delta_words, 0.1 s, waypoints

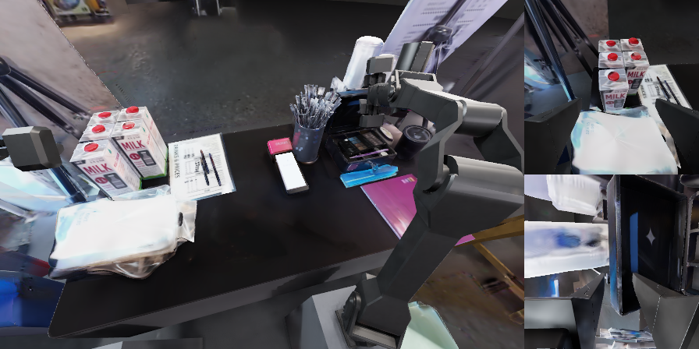R 319 307 588, -1 44 90, 8 89 -44, 33. L -416 239 252, -15 62 77, 98 1 19, 86. Camera 535, 0 77 64, 100 0 0

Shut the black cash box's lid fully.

R left 1 away 1 tipaway 0 open 1 L up 1 tipaway 0
